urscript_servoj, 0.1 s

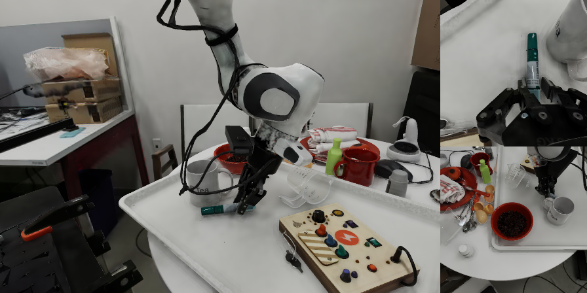R joints 0 54 -5 -102 22 129 15, 511 3 20, -38 27 -88, 59 81 -1, 29. Camera 155 -369 396, 59 71 -39, 75 -66 -7
servoj([-0.0064, 0.9355, -0.0825, -1.7769, 0.3831, 2.2597, 0.2569])
rq_move(167)

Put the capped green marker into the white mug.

servoj([-0.0052, 0.9271, -0.0854, -1.7795, 0.3792, 2.2513, 0.2523])
rq_move(254)
